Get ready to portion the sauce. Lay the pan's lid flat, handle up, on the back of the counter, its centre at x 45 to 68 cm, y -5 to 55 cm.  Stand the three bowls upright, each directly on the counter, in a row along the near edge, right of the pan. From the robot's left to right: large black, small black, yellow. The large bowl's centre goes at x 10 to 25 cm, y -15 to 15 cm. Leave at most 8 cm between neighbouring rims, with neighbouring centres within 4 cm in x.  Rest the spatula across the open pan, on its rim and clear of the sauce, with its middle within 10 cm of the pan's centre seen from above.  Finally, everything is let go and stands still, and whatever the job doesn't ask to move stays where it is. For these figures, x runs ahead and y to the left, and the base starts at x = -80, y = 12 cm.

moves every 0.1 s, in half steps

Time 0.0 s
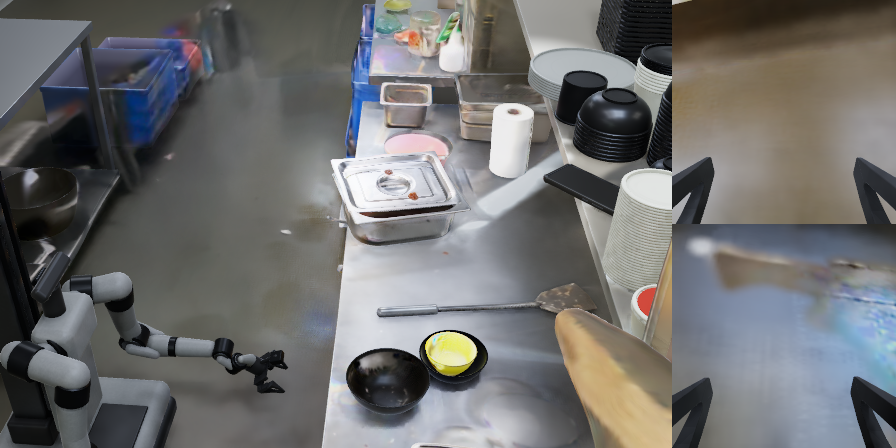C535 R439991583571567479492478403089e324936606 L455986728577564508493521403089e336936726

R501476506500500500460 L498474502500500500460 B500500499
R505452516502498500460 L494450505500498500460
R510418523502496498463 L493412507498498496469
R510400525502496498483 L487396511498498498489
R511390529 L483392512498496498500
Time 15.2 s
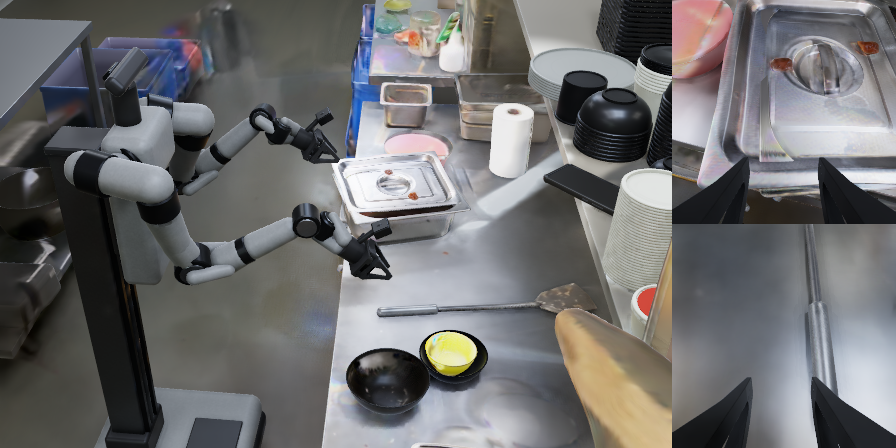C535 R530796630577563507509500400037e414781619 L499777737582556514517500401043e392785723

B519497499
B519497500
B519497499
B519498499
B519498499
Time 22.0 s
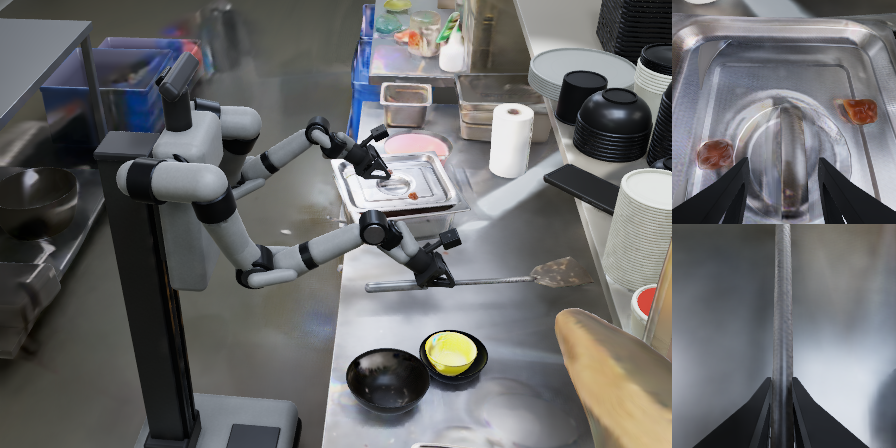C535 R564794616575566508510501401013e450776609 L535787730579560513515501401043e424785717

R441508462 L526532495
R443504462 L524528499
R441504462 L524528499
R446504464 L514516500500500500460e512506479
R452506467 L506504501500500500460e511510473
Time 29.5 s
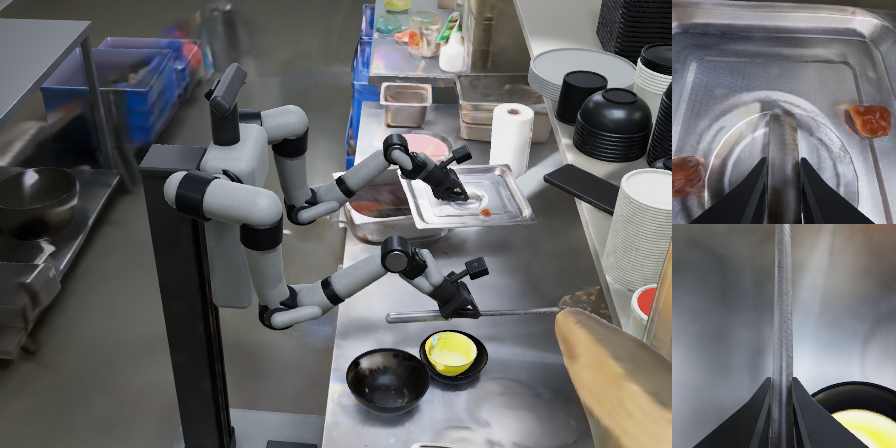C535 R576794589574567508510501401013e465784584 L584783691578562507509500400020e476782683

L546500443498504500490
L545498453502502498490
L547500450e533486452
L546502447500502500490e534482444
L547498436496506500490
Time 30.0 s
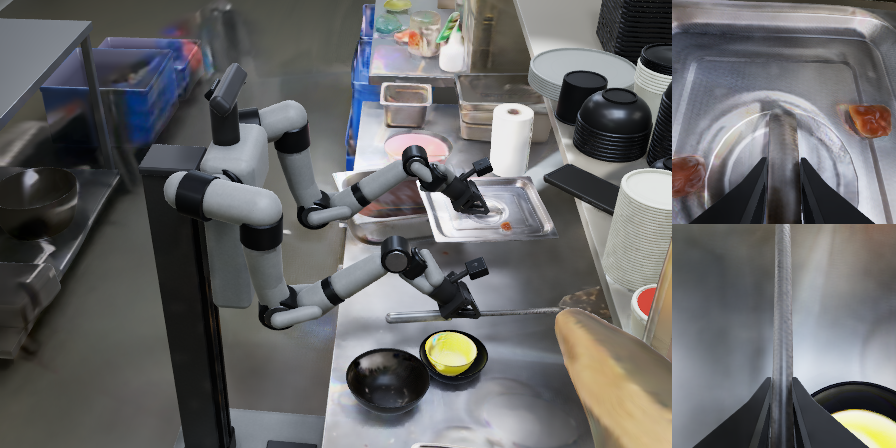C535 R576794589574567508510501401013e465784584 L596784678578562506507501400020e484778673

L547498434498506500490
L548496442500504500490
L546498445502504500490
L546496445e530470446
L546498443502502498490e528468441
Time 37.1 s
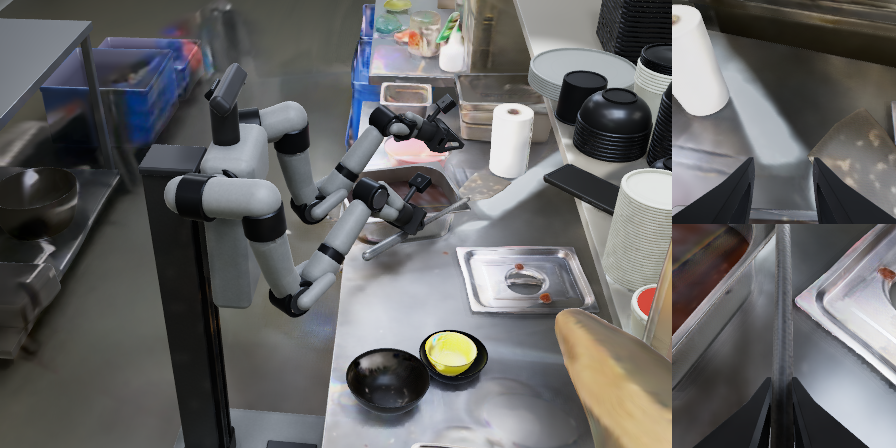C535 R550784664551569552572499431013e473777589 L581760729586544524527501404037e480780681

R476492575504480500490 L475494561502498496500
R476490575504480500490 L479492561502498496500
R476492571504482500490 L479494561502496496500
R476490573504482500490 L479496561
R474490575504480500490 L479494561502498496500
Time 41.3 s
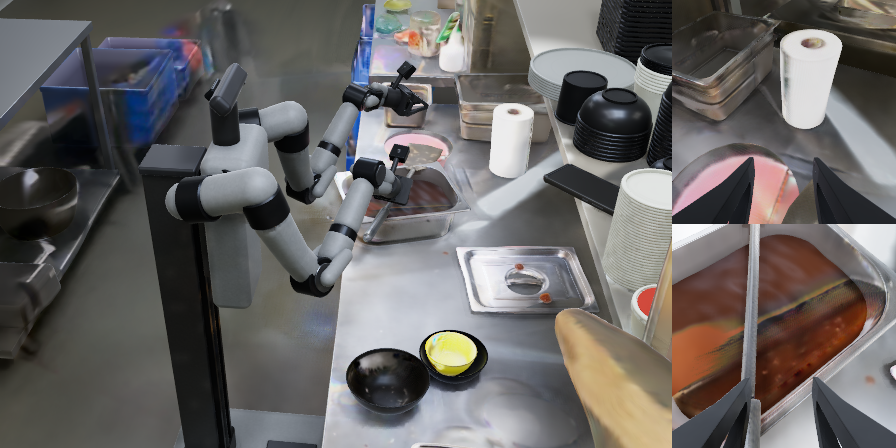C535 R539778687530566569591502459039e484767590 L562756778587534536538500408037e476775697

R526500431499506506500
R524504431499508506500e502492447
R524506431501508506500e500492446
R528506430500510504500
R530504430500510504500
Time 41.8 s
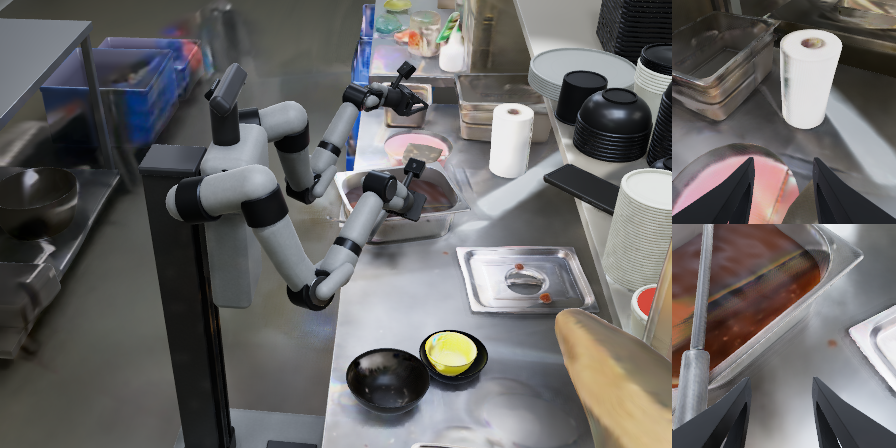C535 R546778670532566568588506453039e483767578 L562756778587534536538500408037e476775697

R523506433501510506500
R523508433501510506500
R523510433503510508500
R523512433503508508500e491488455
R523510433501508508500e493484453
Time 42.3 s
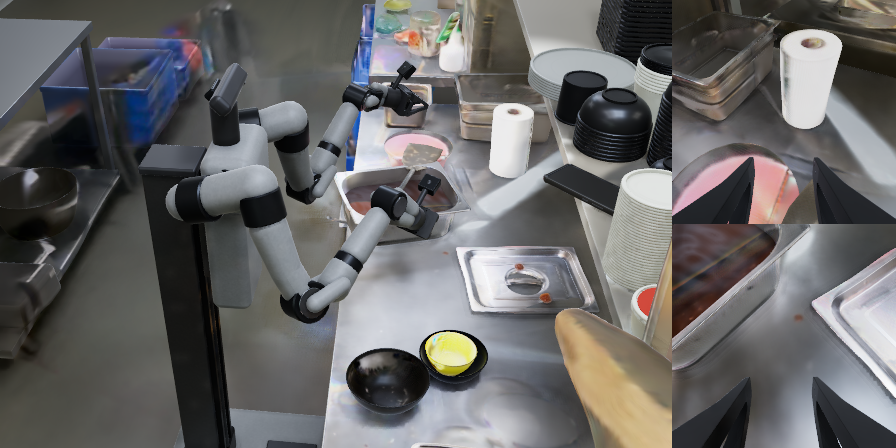C535 R552779654534566567584511446039e480766568 L562756778587534536538500408037e476775697

R526506431501510506500
R530500430500512504500
R525504435503510506500
R519506435503508506500
R518508432503510506500
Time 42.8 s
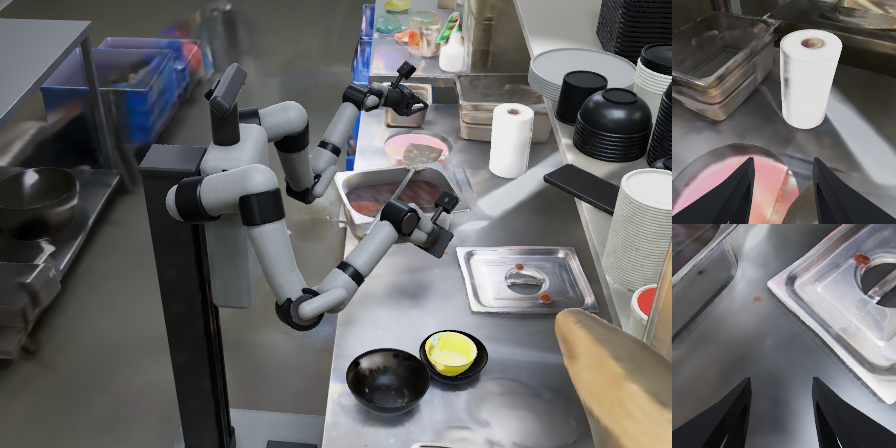C535 R559780637538567564577514438039e478764560 L562756778587534536538500408037e476775697

R516506432503510506500
R513504434503510506500e486484461
R509504433503510506500e483482460
R514506426501512506500
R511504422503512506500
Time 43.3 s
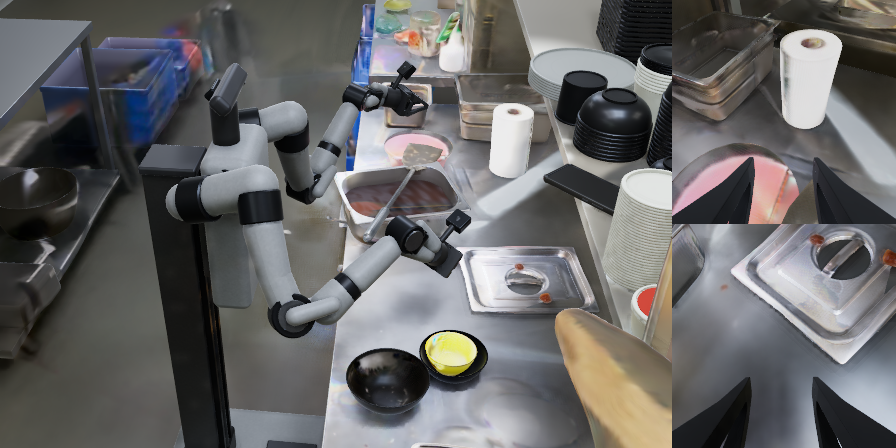C535 R563781620541567562571519432039e474762552 L562756778587534536538500408037e476775697

R500508430505510508500
R496510428503510508500
R494506432503510506500
R490504433503510506500
R486508431503510508500
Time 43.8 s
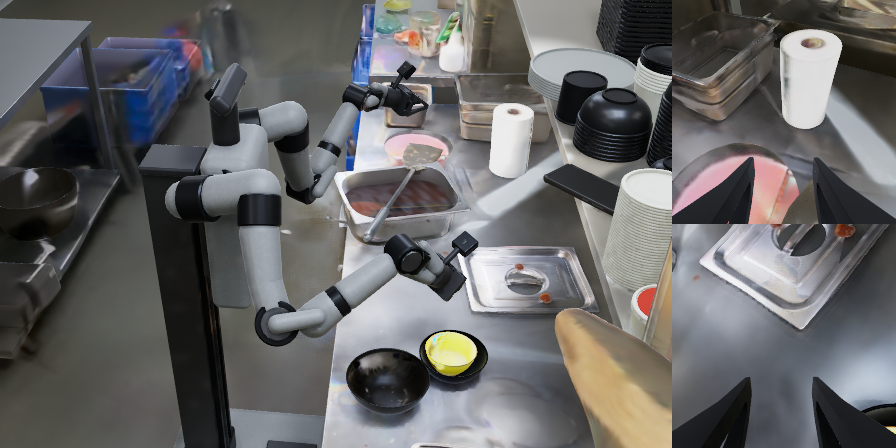C535 R563782601544567559563524426039e467761545 L562756778587534536538500408037e476775697

R482508434503510508500
R478510432503512508500
R473510435503510508500e462488466
R471512435503510510500e460482464
R474508430501512506500
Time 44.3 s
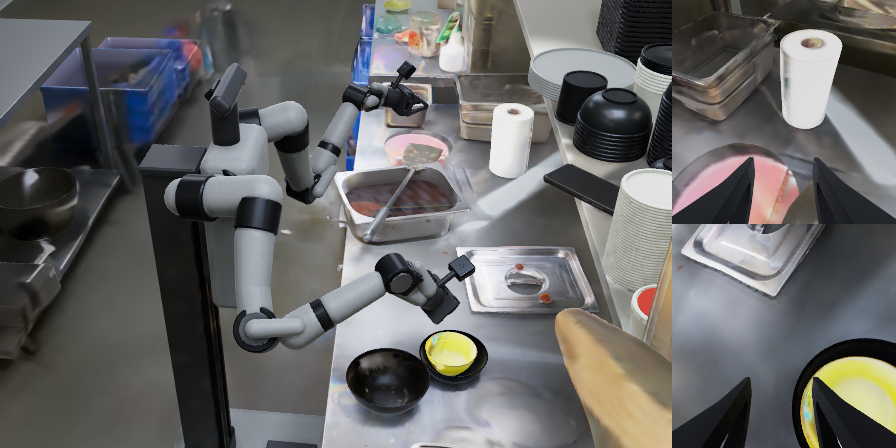C535 R557784585546568557554529421039e458759538 L562756778587534536538500408037e476775697

R474506430500512504500
R465510438503510506500
R463508440503510508500
R461508442503508508500
R459510442503508508500e455484479
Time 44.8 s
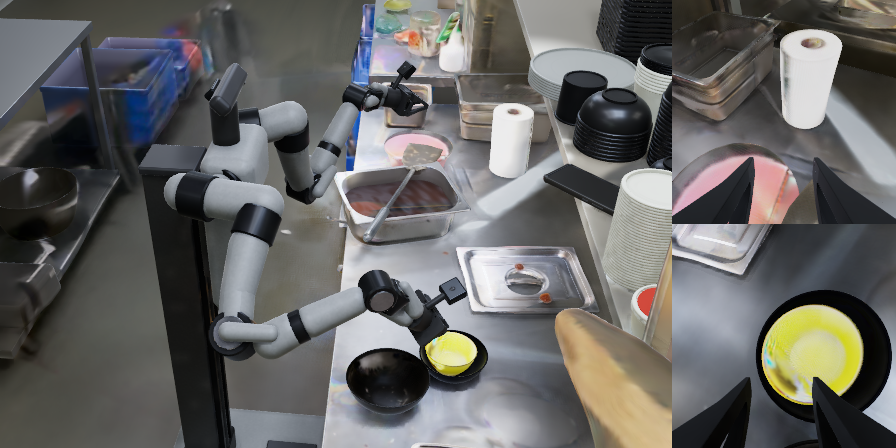C535 R550784568549569553545532417039e447758533 L562756778587534536538500408037e476775697

R459512442503510508500
R463510442503510508500
R461508444505510508500
R459508444505508508500
R459514442503508510500e460484488
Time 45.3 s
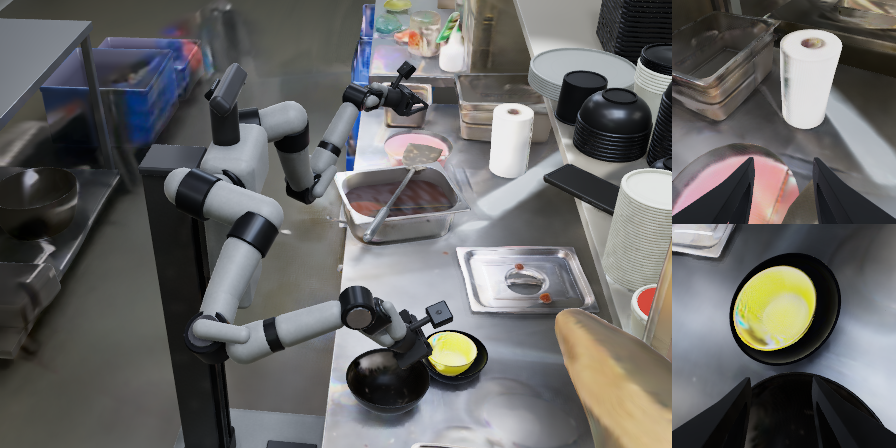C535 R541785552551570550536535414039e437756530 L562756778587534536538500408037e476775697

R459514442503510510500
R463510440503510506500
R461512444505508506500
R461516442503508506500
R465514442501508506500
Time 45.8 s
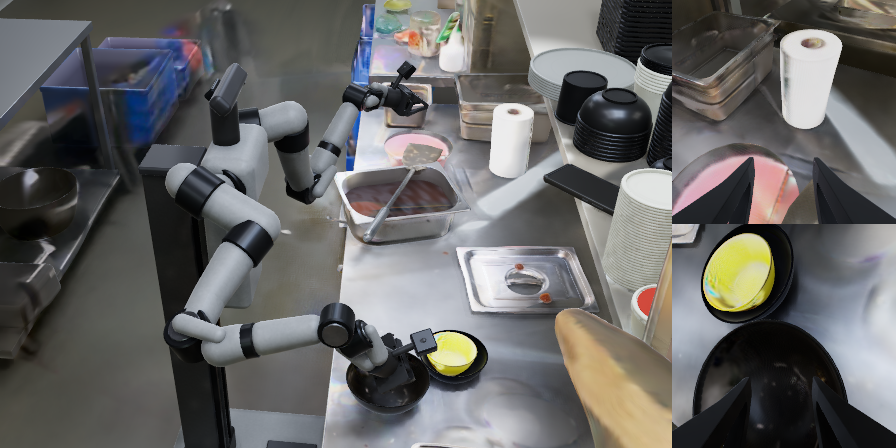C535 R532788537552571548528539412039e428754530 L562756778587534536538500408037e476775697

R480508464
R483506470
R482504466502502502500
R482508462
R485506474500504502500
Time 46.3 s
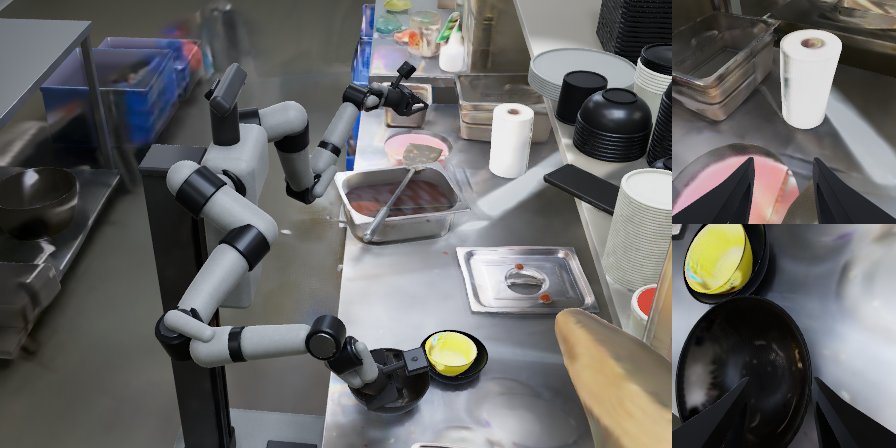C535 R527790529551572547524541412039e425753529 L562756778587534536538500408037e476775697

R489502477
R490502481
R492502483
R492502485500502500500
R494500483
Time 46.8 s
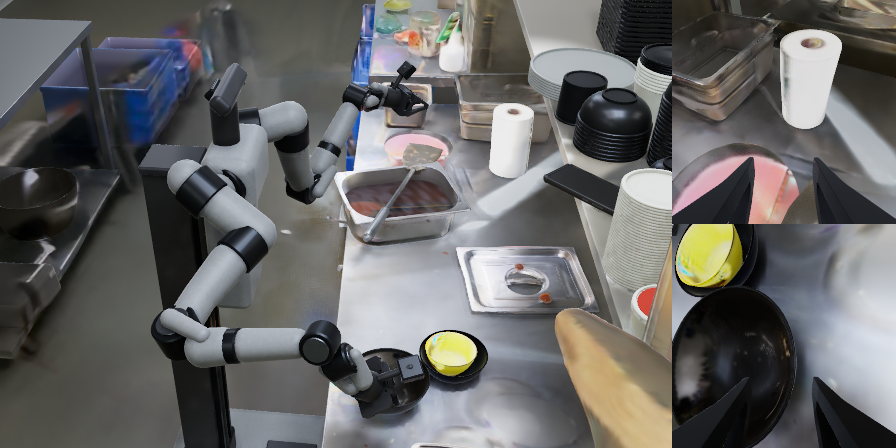C535 R525791525552572547523541412039e423753529 L562756778587534536538500408037e476775697

R492500483500502502500
R494500485
R497498490
R499498494
R500496496
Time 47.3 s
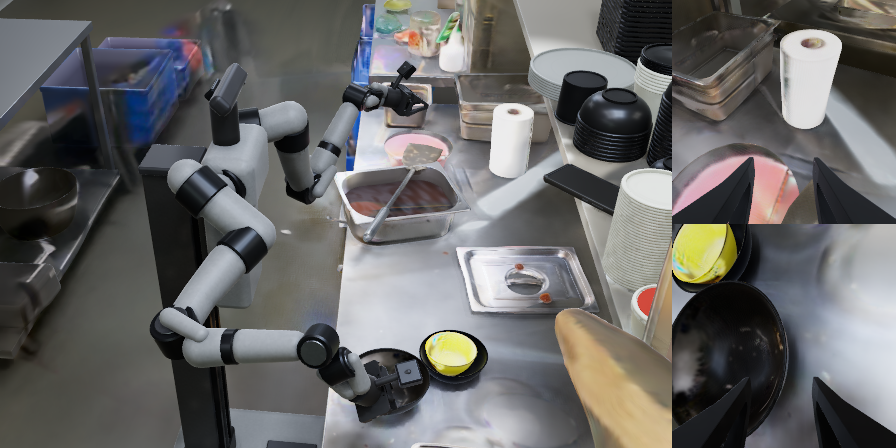C535 R524791523551572547522541412039e423752529 L562756778587534536538500408037e476775697

R500496496
R500496496
hold
hold
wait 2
R507514507500502500500
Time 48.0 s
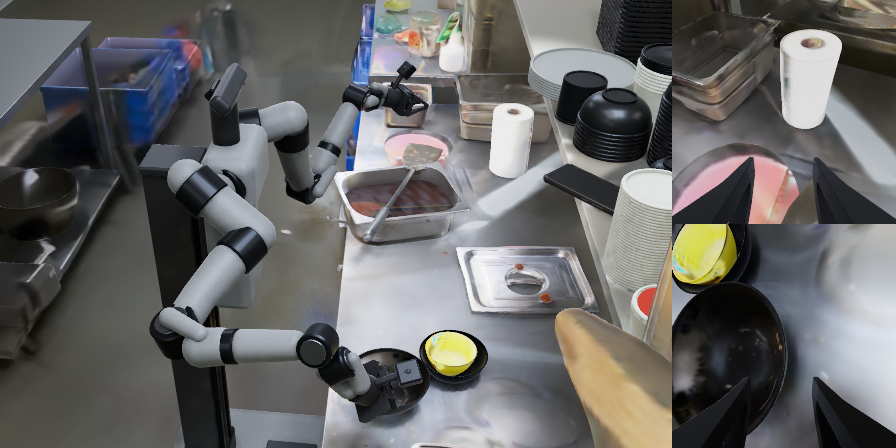C535 R524791523551572546522541411039e423752529 L562756778587534536538500408037e476775697

R514530517
R521540524
R525538527500502496500
R525528525
R521522522
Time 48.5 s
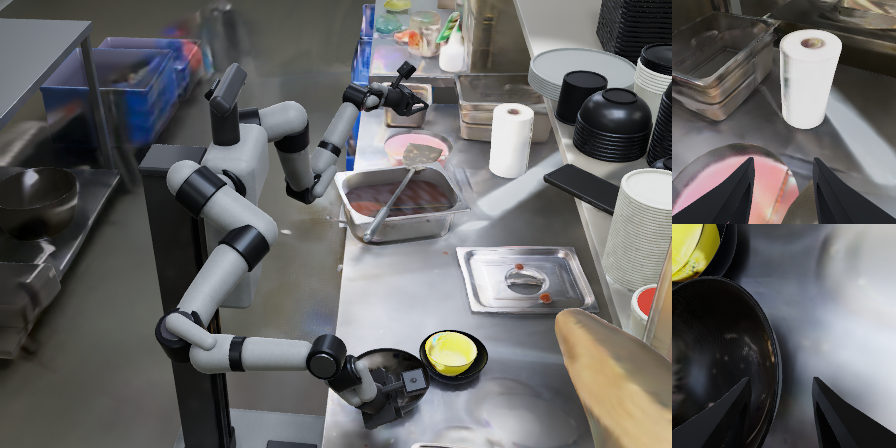C535 R528801527551573545521540411039e425755530 L562756778587534536538500408037e476775697

R520518518
R518520516
R516520514
R518518514
R513510507500502498461
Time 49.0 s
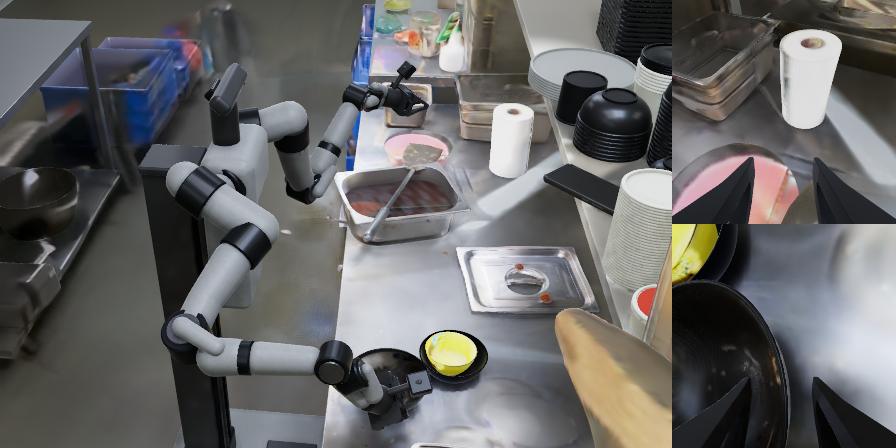C535 R531807532551572546522541411031e427756530 L562756778587534536538500408037e476775697

R508500499500502498461
R506496495500502498476
R506496497500500498494
R504496500500500498494
R504498500498500498494
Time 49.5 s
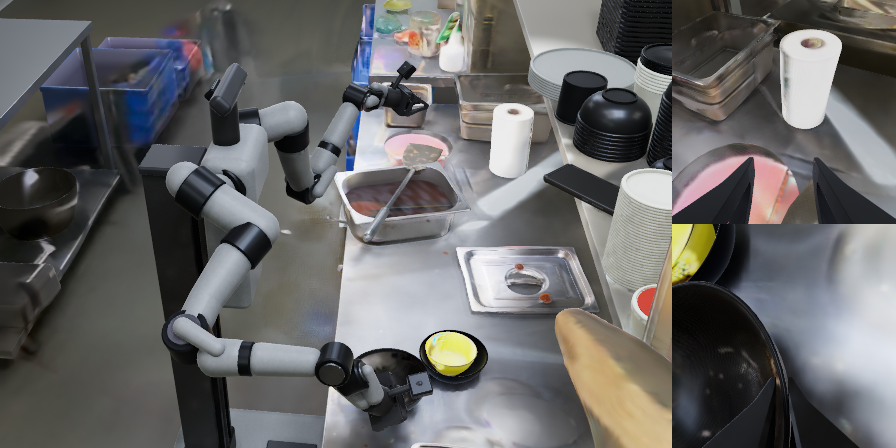C535 R531807532552572546521541411007e427756530 L562756778587534536538500408037e476775697

R504476502
R504454500
R502438502
R501438506
R499466506
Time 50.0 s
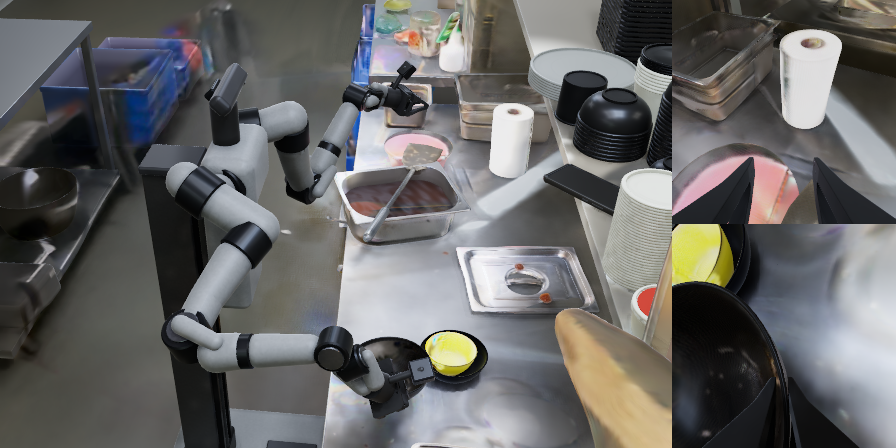C535 R532797530553572544521540411007e427755530 L562756778587534536538500408037e476775697

R501488508
R499500508
R499498508
R499498508
R499498508
R499498506
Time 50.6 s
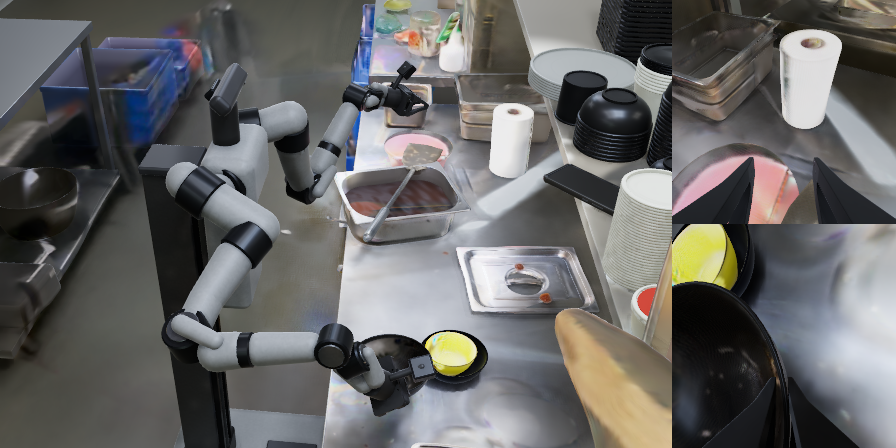C535 R532796531553572545521540411007e428755530 L562756778587534536538500408037e476775697

R498498504
hold
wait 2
R504496522
R509488541500498500494
R516482557500496498494
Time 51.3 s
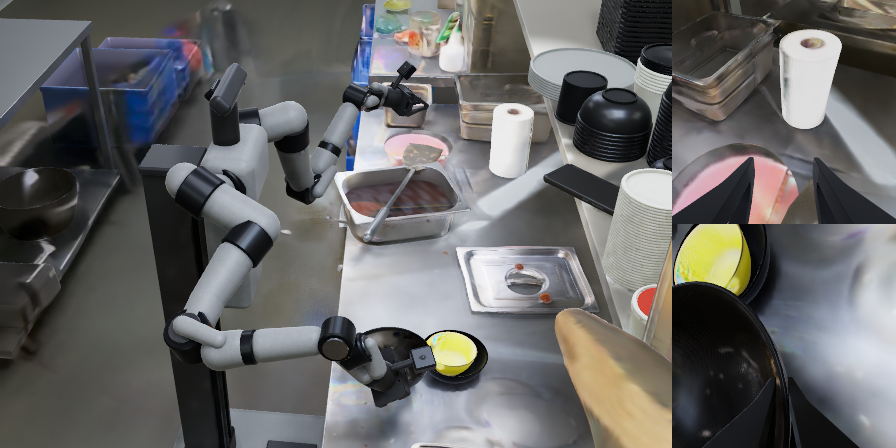C535 R532794537551573545522540411007e429756530 L562756778587534536538500408037e476775697

R517482560500496498494
R517484564502496498494
R519486564500496498494
R519490564500496498494e525508505
R519490564500494498494e525504503
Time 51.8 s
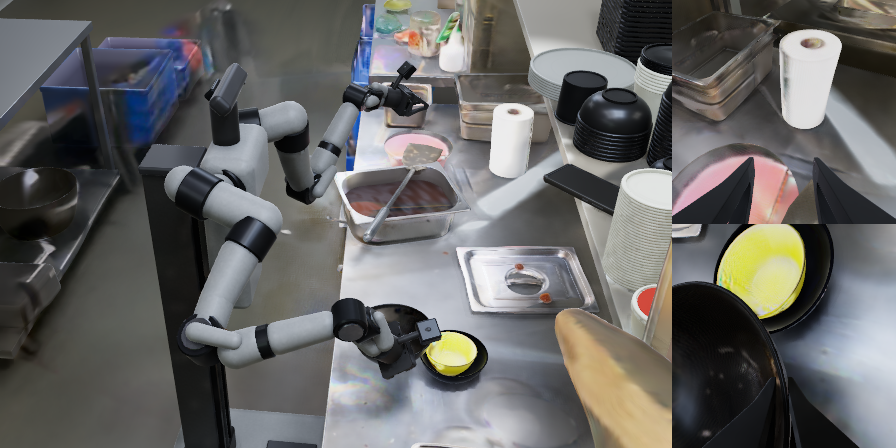C535 R536793554548573548526540412007e435760533 L562756778587534536538500408037e476775697

R521492560
R523490564500496496494
R522492568502494498494e529506507
R519492564e530498503
R523490560500496496494
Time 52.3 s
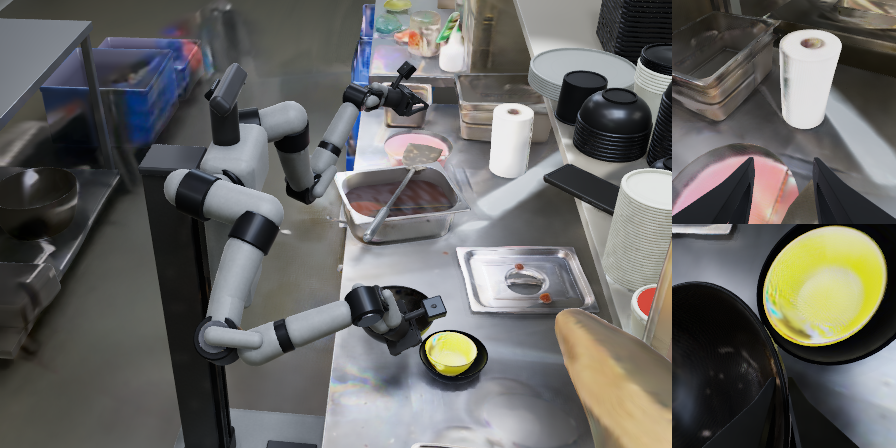C535 R539793571545574550530540413007e442762535 L562756778587534536538500408037e476775697

R523492562
R526490566500496496494
R524490566e538502512
R521490564500496498494e537494508
R523492560500496498494
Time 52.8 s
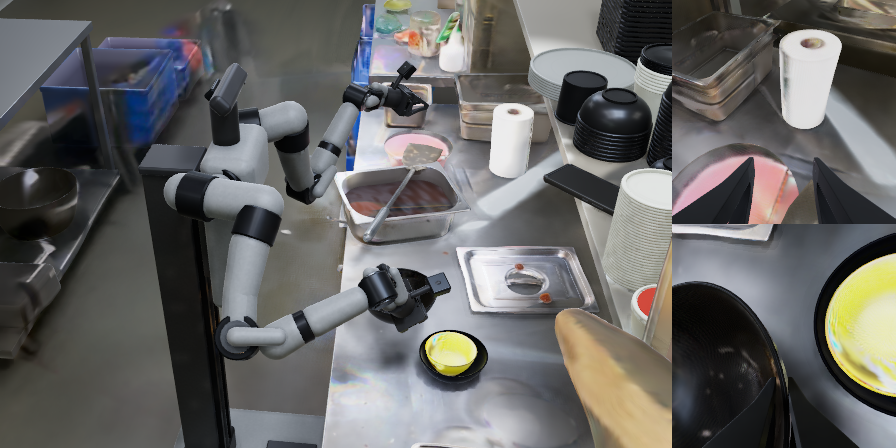C535 R543793588542575551535539415007e450764538 L562756778587534536538500408037e476775697

R525502558
R525512558502498496494
R520512530e517496506
R514520513e506494497
R512528501
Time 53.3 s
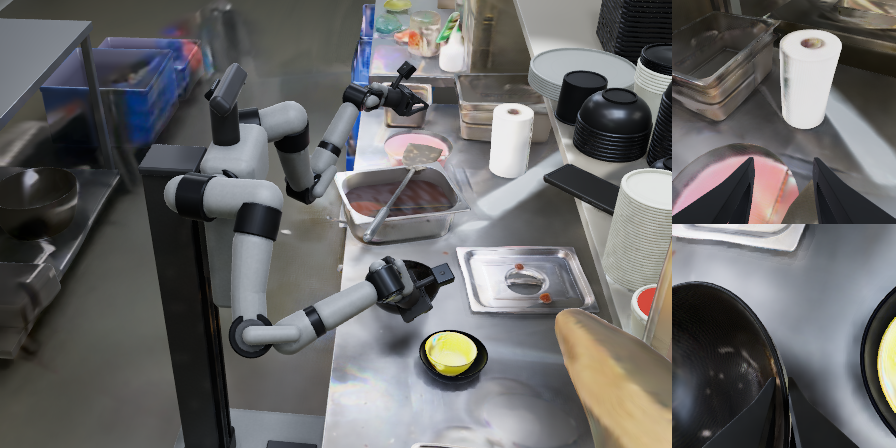C535 R546796598543574552537539416007e455765541 L562756778587534536538500408037e476775697

R507536505
R503528508
R504522504
R504520504
R502520502
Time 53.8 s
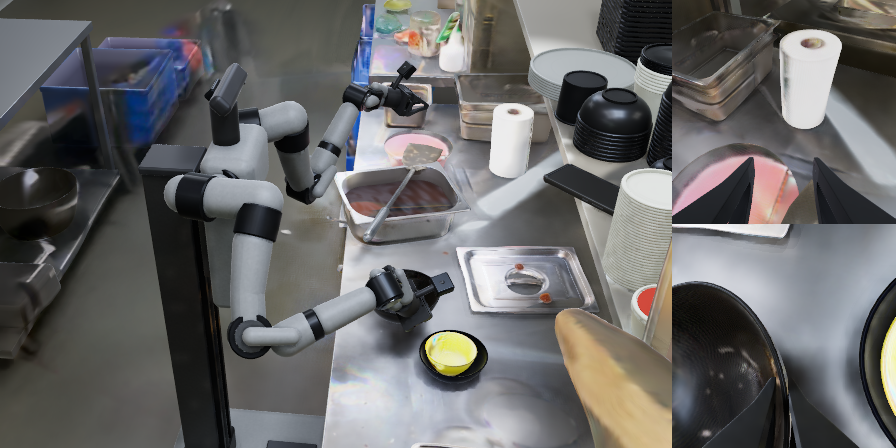C535 R546802598542574552537538415007e454766542 L562756778587534536538500408037e476775697

R502518502e496518515
R502518502e496520517
R502516504
R502514504
R502508502500500500526
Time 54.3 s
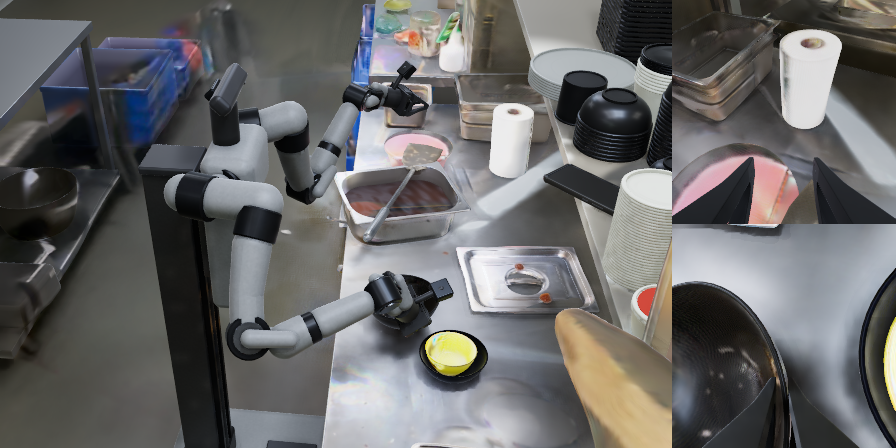C535 R546806598542575551536538415009e453768544 L562756778587534536538500408037e476775697

R502504504502500500526
R502502504502500500520
R504502502
R504502502
hold
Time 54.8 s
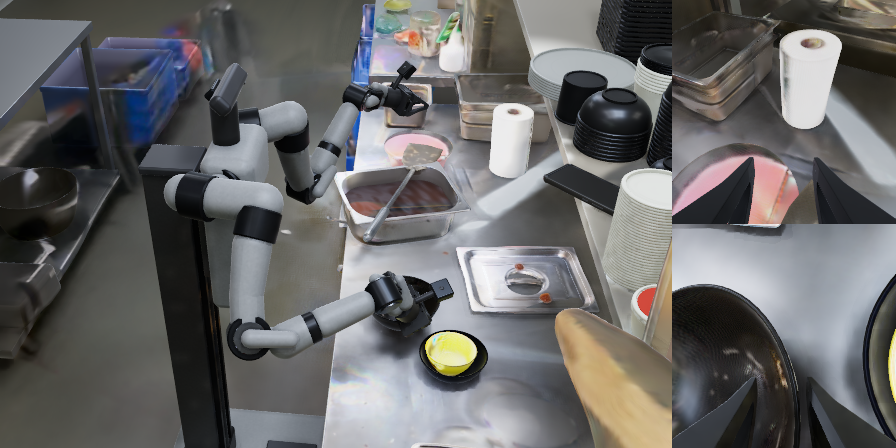C535 R546806599542574552537539415031e453768544 L562756778587534536538500408037e476775697

hold
hold
hold
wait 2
R495482489
R487466477
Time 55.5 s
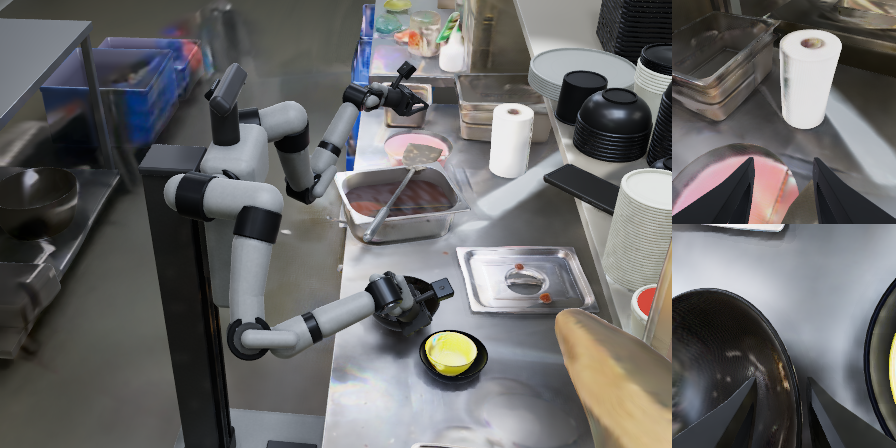C535 R547804599543573553537540416031e453768544 L562756778587534536538500408037e476775697

R486452465500500500488
R485454455496502502488
R494466446494502505493
R508476443494502503500
R519480437493502505500
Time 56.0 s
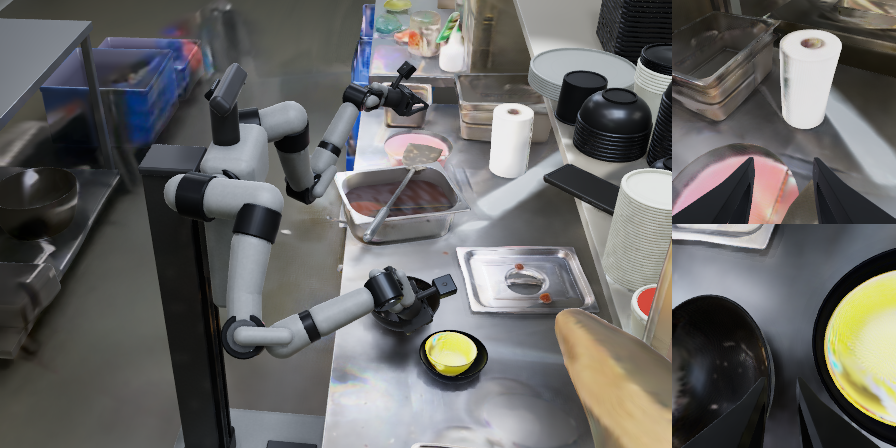C535 R547795587543575551535538414019e453763538 L562756778587534536538500408037e476775697

R523482437491504505500
R525480437491506505500
R523482437489506507500e524448477
R525486435489506507500e523442475
R527484437489506505500
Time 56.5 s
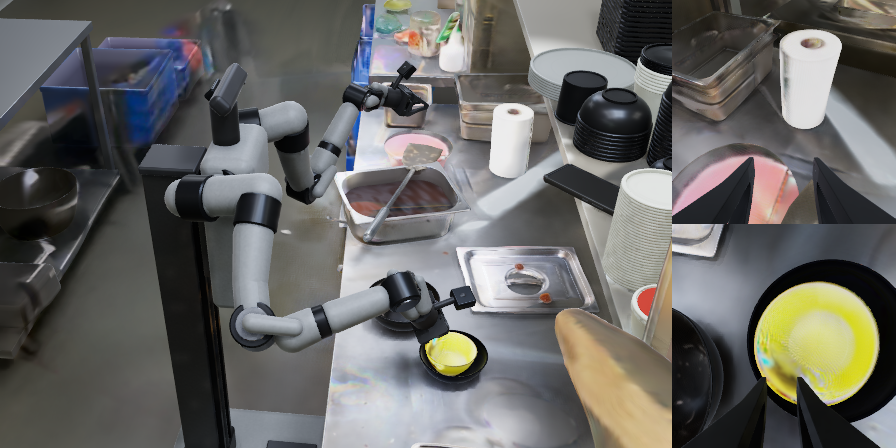C535 R553792571541581542528533410019e458753534 L562756778587534536538500408037e476775697

R518488460492504503500
R511496469494502503500
R508504467494502505500e507466489
R511504458494504505500e509460487
R514492466
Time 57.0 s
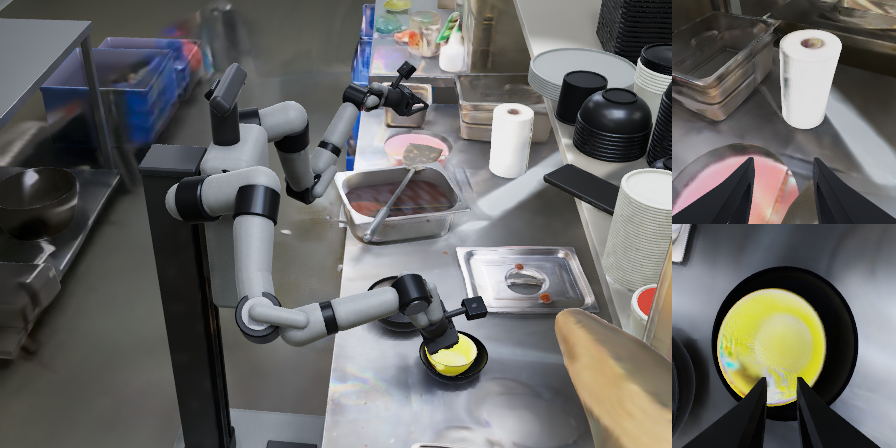C535 R557792563540584538525530408019e461746532 L562756778587534536538500408037e476775697

R511494475
R508500481496500500500
R504502481
R506498483
R506498483498502500500
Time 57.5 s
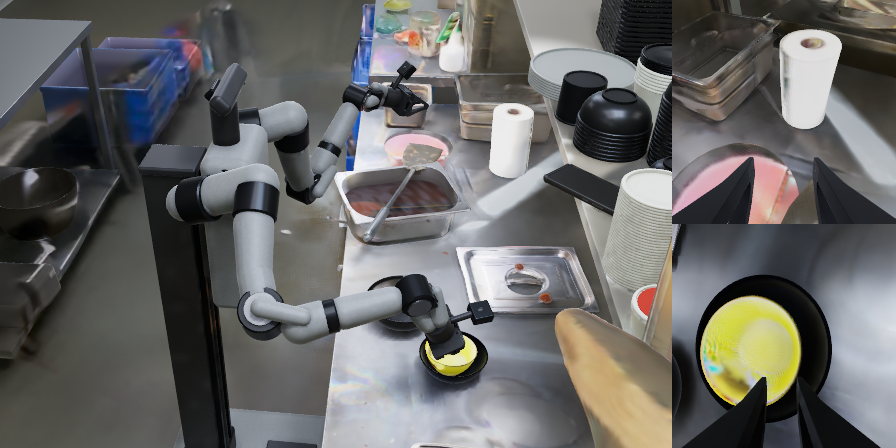C535 R559792559540584537524529407019e463743532 L562756778587534536538500408037e476775697

R506500483e504476496
R504500485e503476494
R503494488
R503492492
R502496496
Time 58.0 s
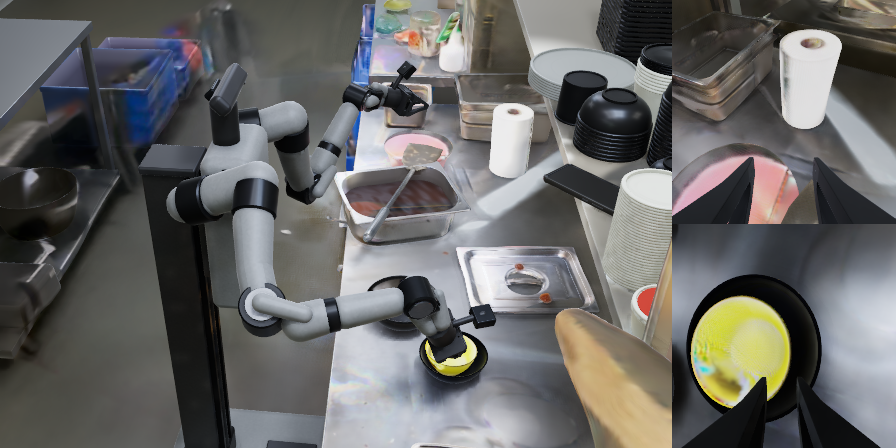C535 R560792557539585536524528407019e463741531 L562756778587534536538500408037e476775697

R502496496
R502496496
R502496496
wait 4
R504520504
R509540509498500500500
R510552515
R509552527
R510544521
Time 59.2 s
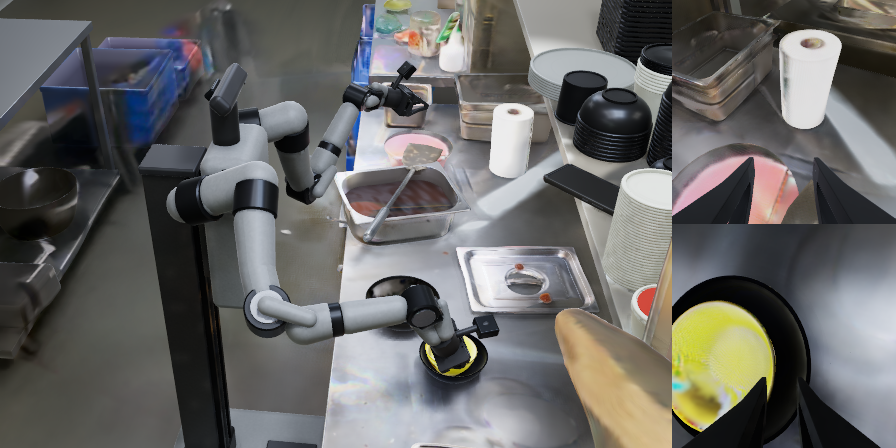C535 R563800557540585533523526406019e465743533 L562756778587534536538500408037e476775697

R506542521
R507538523
R506538521
R504526516502500502481
R499512512502500502481
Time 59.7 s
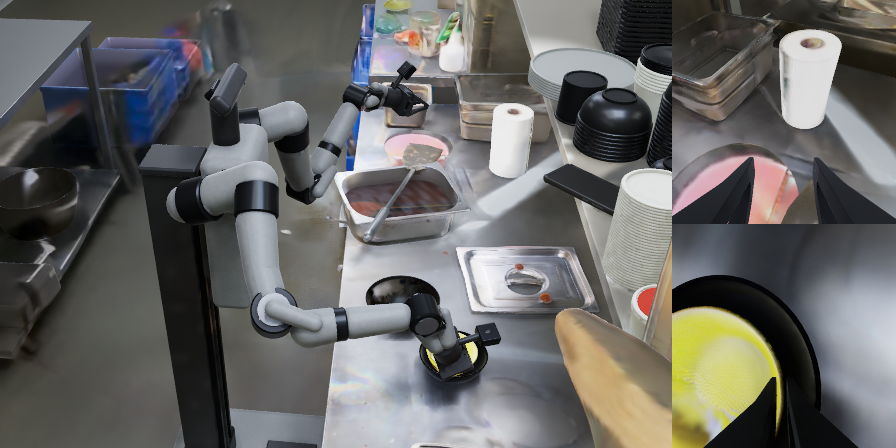C535 R564807560540585534523527406005e467747536 L562756778587534536538500408037e476775697

R499504506500500502494
R496506504
R496506504
R495506507
R496486504
R496468502
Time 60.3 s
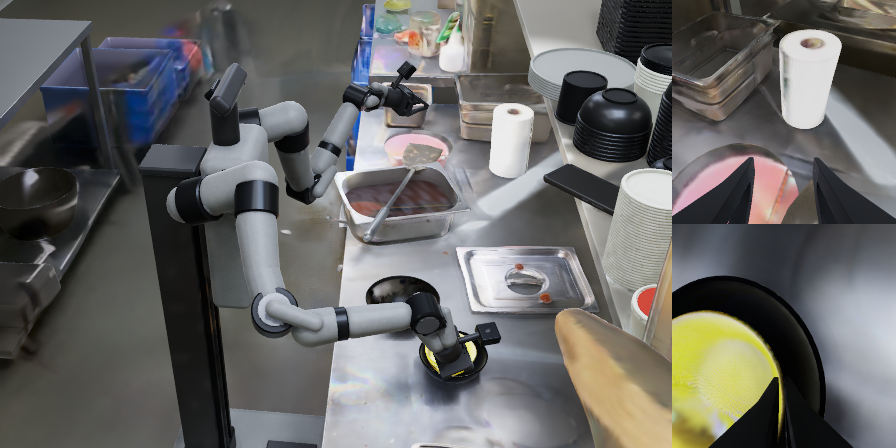C535 R564807561539586534522528407004e468746536 L562756778587534536538500408037e476775697

R498438500
R506410497
R509416493
R506438495
R498472500
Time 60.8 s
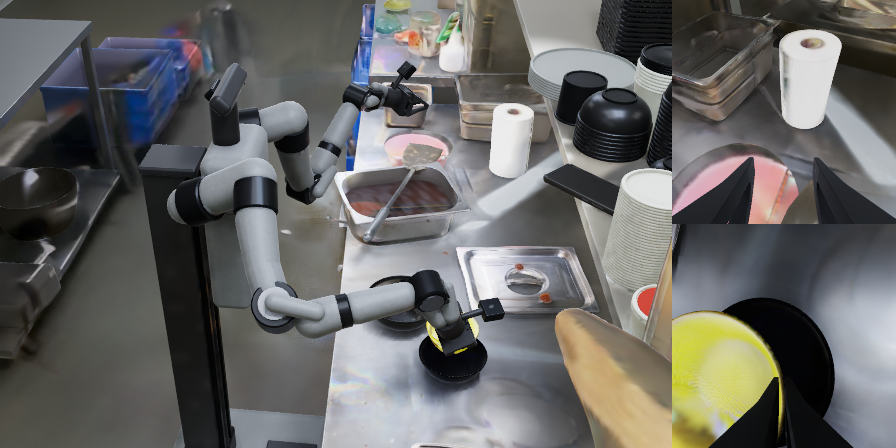C535 R564792561539585535523528407003e469742535 L562756778587534536538500408037e476775697

R500488498
R500494498
R500494498
R500494498
R500494498
R502494498
R502496500
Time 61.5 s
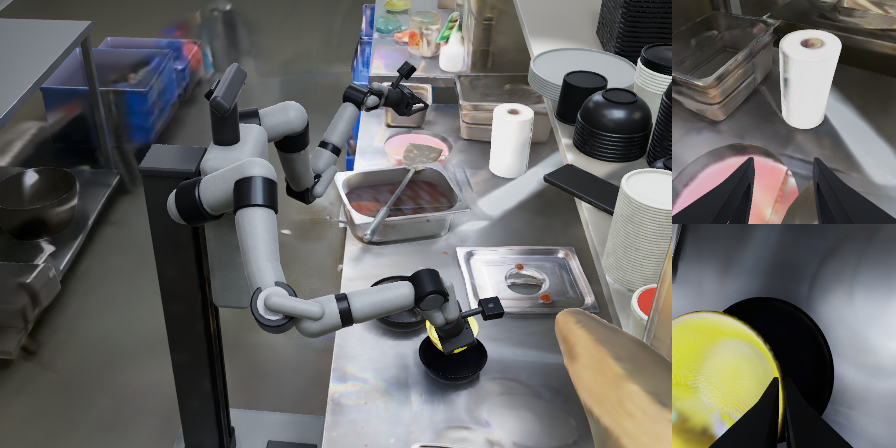C535 R564791561539585535523528407003e468742535 L562756778587534536538500408037e476775697

hold
hold
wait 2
R486498481500506500497
R472496463500510500497
R457504444498514500497
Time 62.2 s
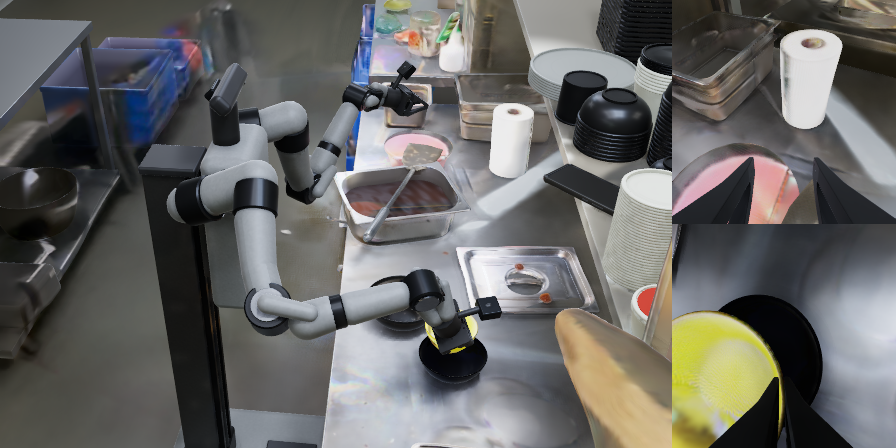C535 R561788557542585533519528406003e464741532 L562756778587534536538500408037e476775697

R451514441500516502497
R451516441500518502497e442480468
R451514441498518502497e442472468
R451514439498516500497
R453516437498516500497
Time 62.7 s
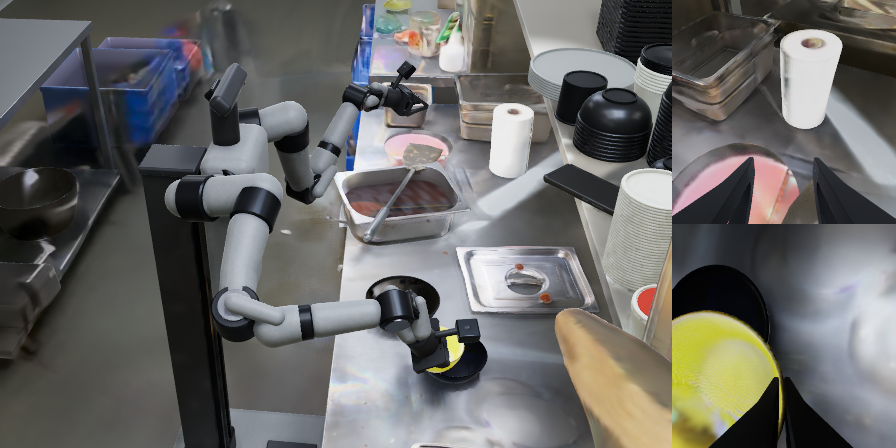C535 R550789542547584527505528404003e451737525 L562756778587534536538500408037e476775697

R449524441500516504497
R449522443500516504497
R449522443498516502497e454434481
R448524446500516502497e449480492
R440536448501514506497
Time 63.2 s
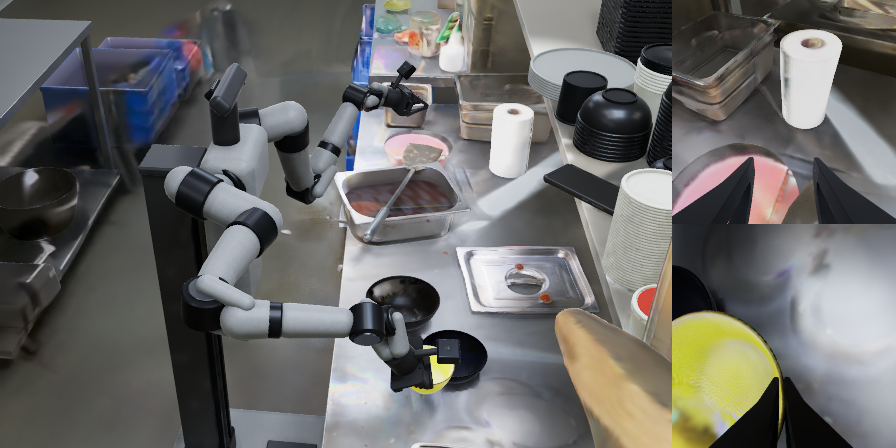C535 R541787526552583518492526404003e438729521 L562756778587534536538500408037e476775697

R432550451505516509497
R433552445505520508497
R451524443500518502497
R457522442500518500497
R456538449500516502497
